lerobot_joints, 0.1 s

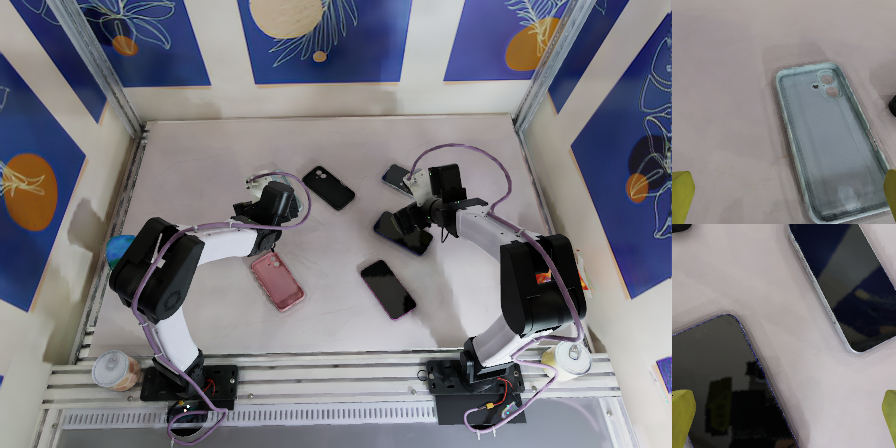R joints 11 91 51 -13 -5 -18, 389 -217 76, 57 21 -80, 48 -87 12, 93. L joints -31 103 52 8 -33 -30, 423 161 75, 80 17 -58, 24 -97 5, 93. Camera -168 -15 952, 51 0 -86, -2 -100 -1
{"right_j1.pos": 11.1, "right_j2.pos": 90.8, "right_j3.pos": 51.1, "right_j4.pos": -12.9, "right_j5.pos": -5.2, "right_j6.pos": -18.0, "right_grip.pos": 100, "left_j1.pos": -30.7, "left_j2.pos": 103.0, "left_j3.pos": 52.0, "left_j4.pos": 7.7, "left_j5.pos": -33.4, "left_j6.pos": -30.2, "left_grip.pos": 100}

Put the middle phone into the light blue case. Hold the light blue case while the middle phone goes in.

{"right_j1.pos": 15.3, "right_j2.pos": 97.0, "right_j3.pos": 63.1, "right_j4.pos": -29.9, "right_j5.pos": -5.5, "right_j6.pos": -26.5, "right_grip.pos": 100, "left_j1.pos": -33.4, "left_j2.pos": 108.1, "left_j3.pos": 62.2, "left_j4.pos": -5.4, "left_j5.pos": -37.3, "left_j6.pos": -40.5, "left_grip.pos": 100}
